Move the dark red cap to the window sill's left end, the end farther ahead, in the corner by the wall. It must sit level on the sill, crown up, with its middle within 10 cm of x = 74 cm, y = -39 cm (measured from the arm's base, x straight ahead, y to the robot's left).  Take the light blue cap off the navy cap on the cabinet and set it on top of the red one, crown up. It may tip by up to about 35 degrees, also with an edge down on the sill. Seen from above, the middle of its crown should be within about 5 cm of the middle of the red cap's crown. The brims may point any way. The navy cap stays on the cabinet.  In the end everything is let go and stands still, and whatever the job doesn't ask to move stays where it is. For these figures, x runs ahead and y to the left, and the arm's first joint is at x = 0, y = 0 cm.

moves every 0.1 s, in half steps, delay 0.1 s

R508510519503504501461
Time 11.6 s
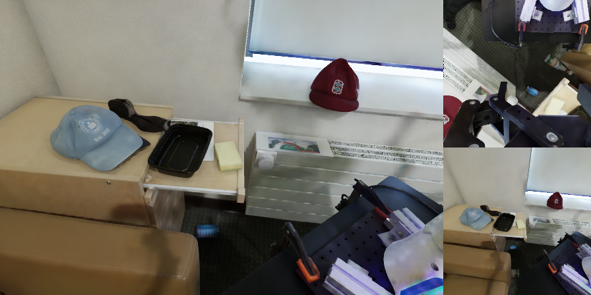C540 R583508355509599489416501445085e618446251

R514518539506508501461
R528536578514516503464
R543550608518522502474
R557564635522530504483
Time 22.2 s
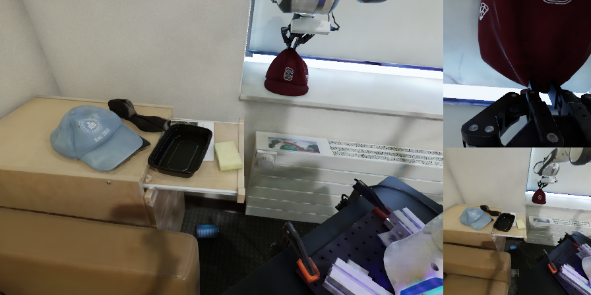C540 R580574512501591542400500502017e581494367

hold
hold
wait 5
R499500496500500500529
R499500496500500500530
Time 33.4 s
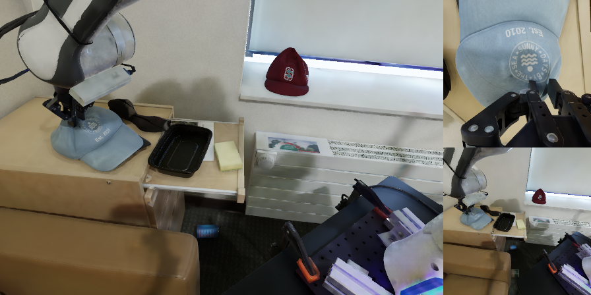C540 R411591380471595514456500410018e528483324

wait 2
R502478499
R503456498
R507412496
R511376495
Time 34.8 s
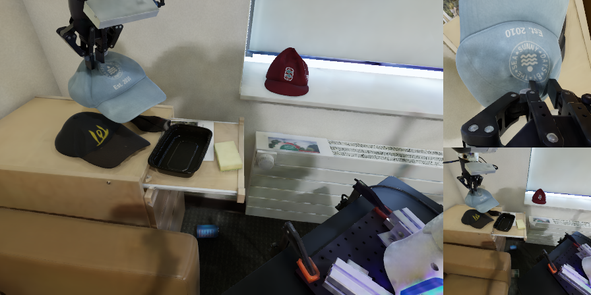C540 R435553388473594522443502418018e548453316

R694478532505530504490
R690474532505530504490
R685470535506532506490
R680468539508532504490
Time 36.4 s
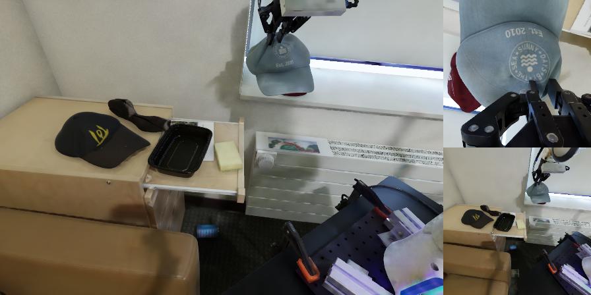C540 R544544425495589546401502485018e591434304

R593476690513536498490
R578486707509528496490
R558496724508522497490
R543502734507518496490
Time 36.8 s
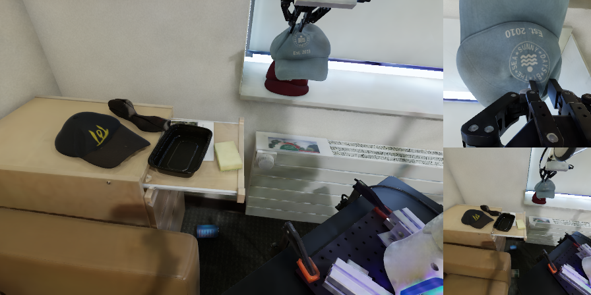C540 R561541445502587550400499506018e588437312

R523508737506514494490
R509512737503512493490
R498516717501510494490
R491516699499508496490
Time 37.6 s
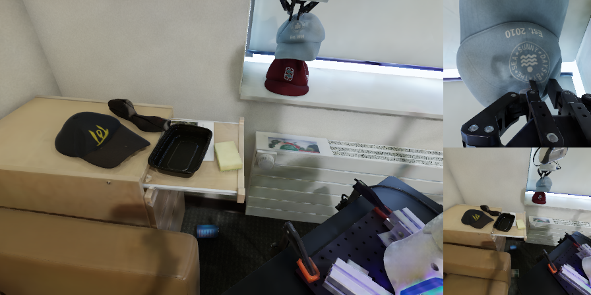C540 R571542492513584553403500523018e575458344

R480504542496494501490
R481504529496494501490
R482504524496494501490
R483506521496494501490
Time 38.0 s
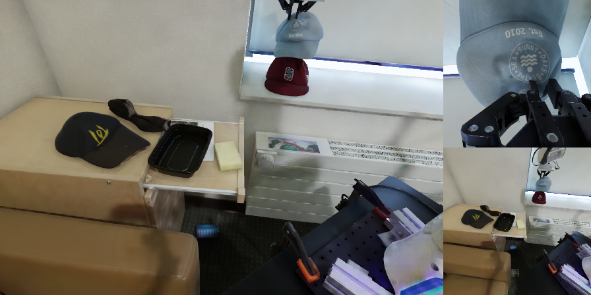C540 R570542496514584553403501524018e574461348

R484502523498494501490
R485490524
R488480522
R493476514
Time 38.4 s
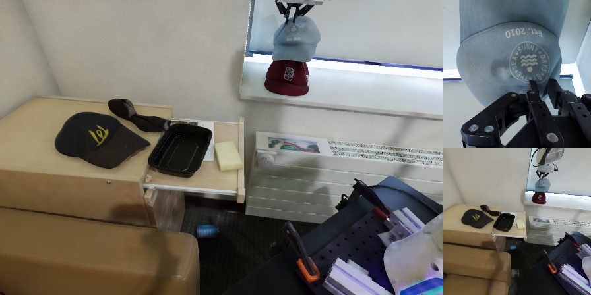C540 R569545497512585551402501522018e574464350

R494482506
R497490499
R499498496
R501502494
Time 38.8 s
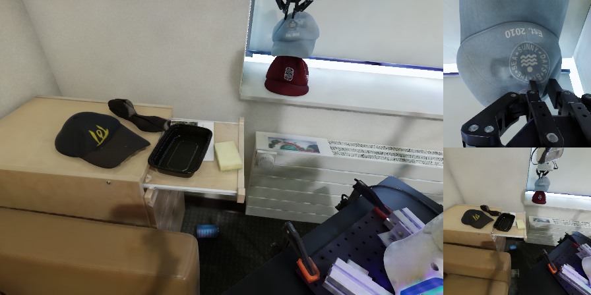C540 R568542499512584553402501521018e575464350

R501502494
R501502494
R501502494
R501502494
R501502494
R501502494
R501500494
R499500496
R499498496
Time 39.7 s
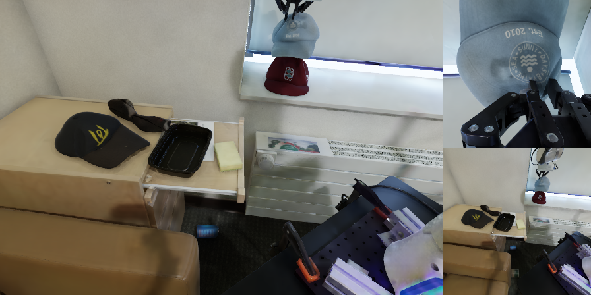C540 R568543499512584552402501521018e575464350

R499496498
R499496498
R499496498
R499518498
R499542498
R499576498
R498600504
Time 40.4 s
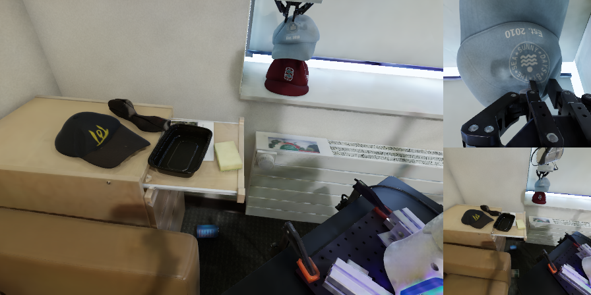C540 R569545498512585551402501521018e574465351

R497602509
R496594515
R495572518
R495556518
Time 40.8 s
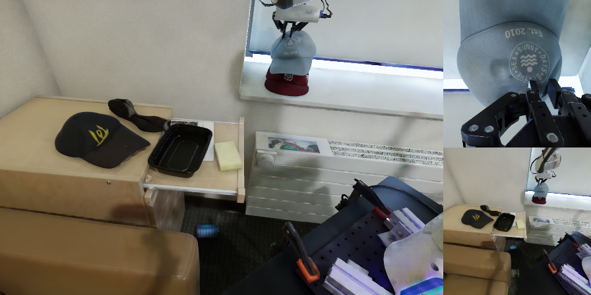C540 R569559496512586550402502520018e573468353

R495544518
R495540518
R497530517
R497520517
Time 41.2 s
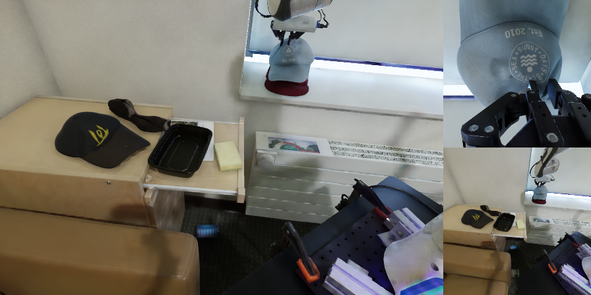C540 R569565496512585551402502520018e573471355

R497512517
R497508517
R497508517
R498508516
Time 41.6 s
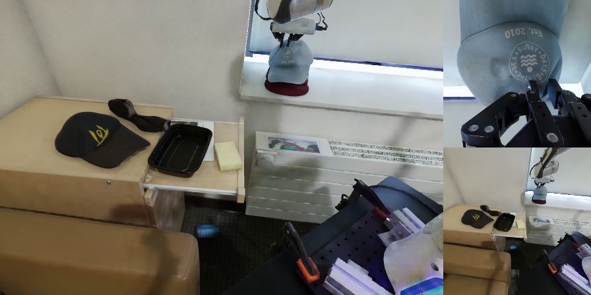C540 R568566497512585551402501521018e572472355

R499508513
R499504513
R501498512
R501496509
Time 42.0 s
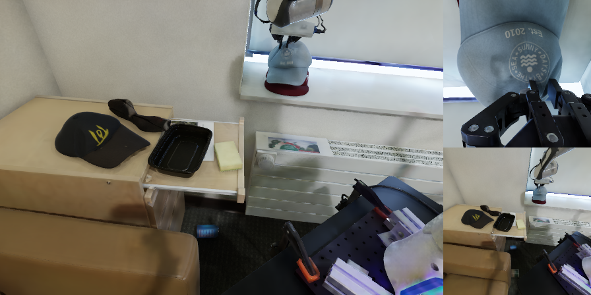C540 R568568498512584552402500521018e572473356

R503498505
hold
hold
hold
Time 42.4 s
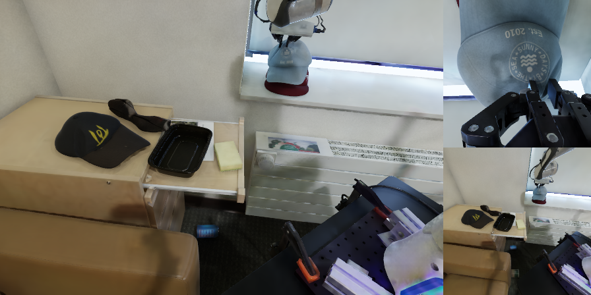C540 R568567499512584553402500521018e572474356

hold
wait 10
R499498498497498499529
R499498498499498498529
R500476493500498500529
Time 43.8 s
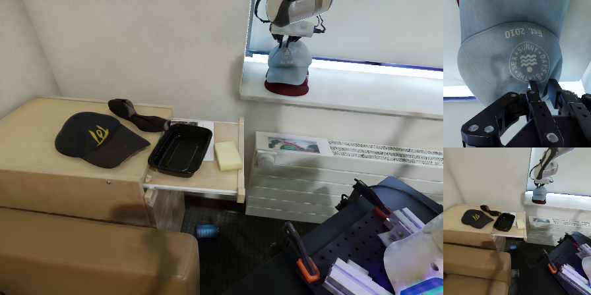C540 R568568499512584552402500521022e572473356

R501454487500498500520
R506422465500498500512
R509398438
R514392399
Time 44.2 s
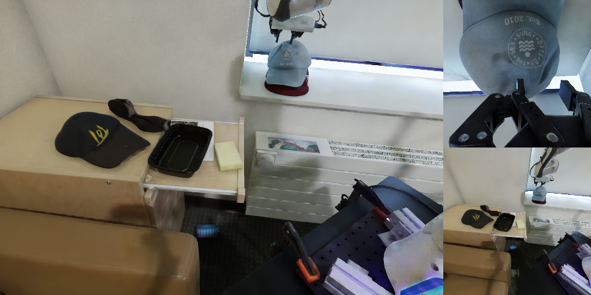C540 R568562499511584554402499521047e573470354

R519394367
R523412347493500497500
R524428342493500497500
R522450360494502499500
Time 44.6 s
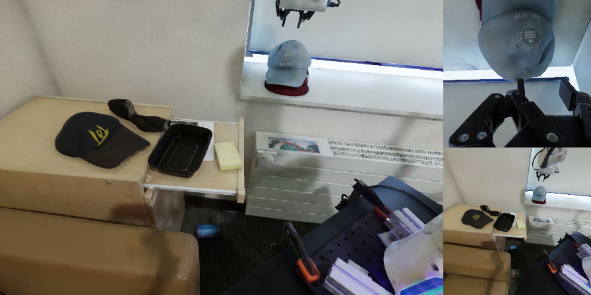C540 R569545488511583554402500520047e575457343

R519466381
R514486413
R512498442
R508504461
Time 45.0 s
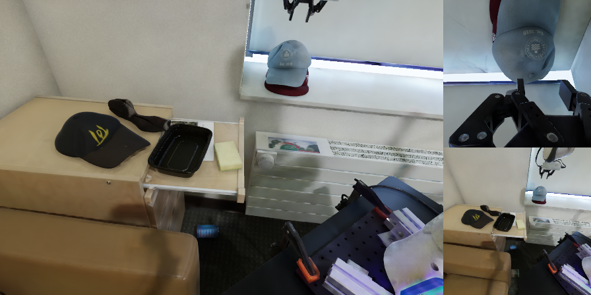C540 R571539476511584553402501519047e577447332

R508506473
R507504478
R507500481
R504498485
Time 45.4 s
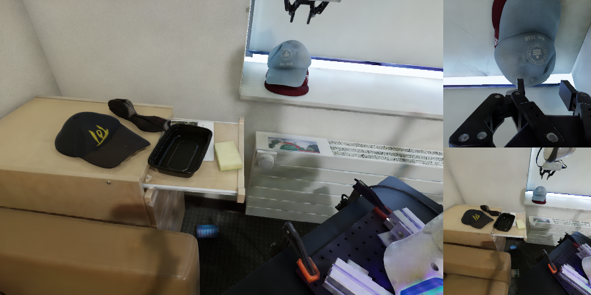C540 R571540473512585552402501520047e578446331

R502496489
R501496494
hold
R499498503
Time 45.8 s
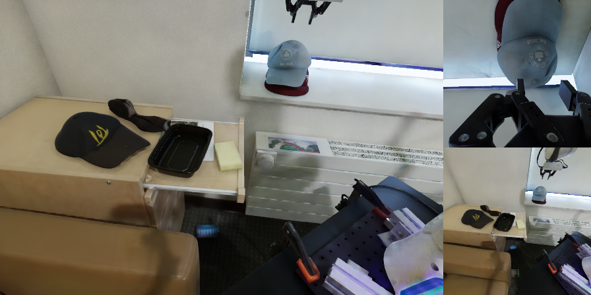C540 R572540471512585552402501521047e578445329

R499500506
R499502506
R499502506
R499502506
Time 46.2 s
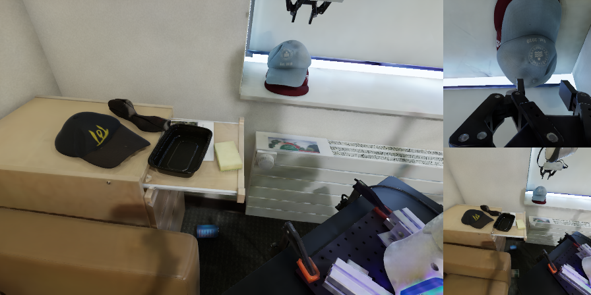C540 R572539471512584552402501521047e579445329

R499502506
R501502504
R501502504
R501502504
R501502504
R501502504
R501502504
R501502504
R501500504
R501500504
R501498504
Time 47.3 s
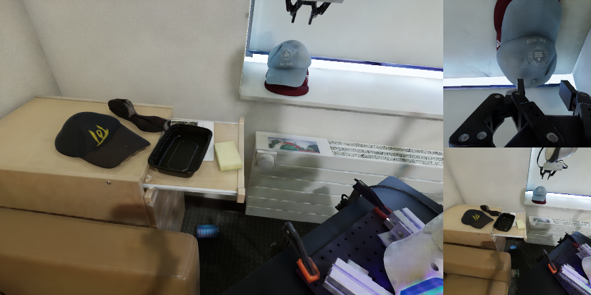C540 R572540471512584552402501521047e578445329

R501498504
R501498504
hold
hold
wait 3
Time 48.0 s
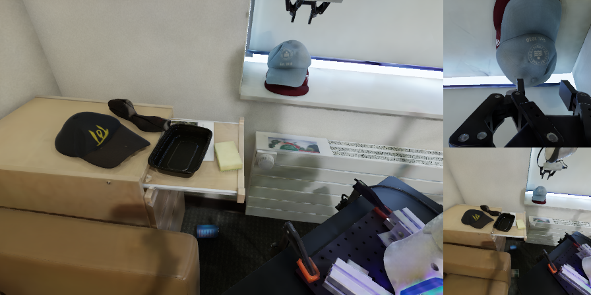C540 R572539472512584553402501521047e578445329

hold
hold
hold
hold
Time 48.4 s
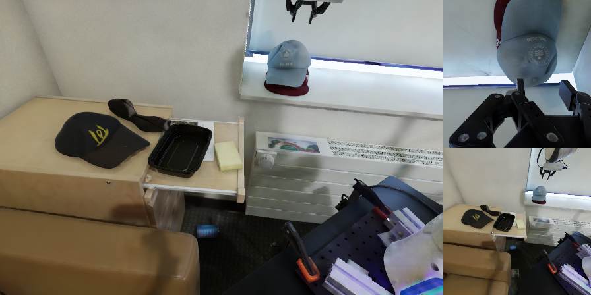C540 R572539472512584553402501521047e578445329

done
